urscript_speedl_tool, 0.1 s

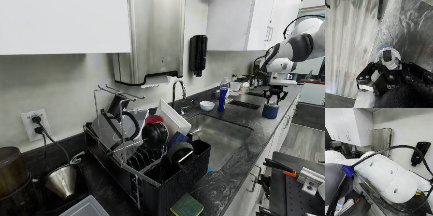R 773 357 1042, 0 100 -1, -91 0 41, 52. Camera 464, 0 35 94, 100 0 0

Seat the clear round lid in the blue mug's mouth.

speedl(in_tool([-0.001, 0.003, -0.002, 0.00, 0.00, 0.00]), a=5)
rq_move(52)
